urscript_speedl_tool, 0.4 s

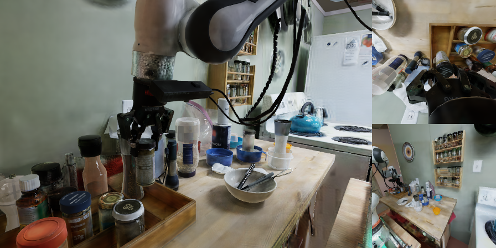R -96 156 470, -15 98 14, -66 1 -75, 50. Camera 317, 0 19 98, 100 -1 0

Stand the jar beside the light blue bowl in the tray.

speedl(in_tool([0.022, 0.000, 0.102, 0.00, 0.00, 0.00]), a=5)
rq_move(223)
